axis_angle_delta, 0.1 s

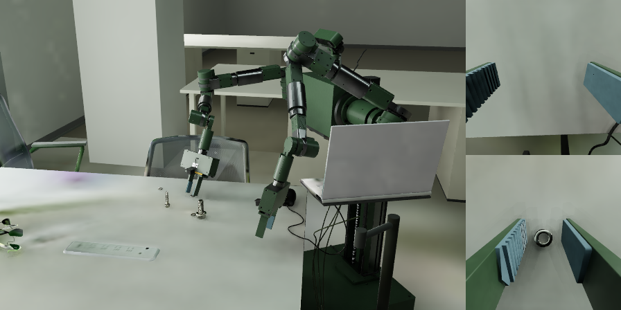R 570 -58 24, 35 20 -91, 49 -87 0, 35. L 460 402 70, 27 -1 -96, -65 -74 -18, 86. Camera 1033 1675 827, -32 -88 -34, -94 34 0

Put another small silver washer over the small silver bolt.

right position: 0.0 0.0 -0.6; gripper: 3.5
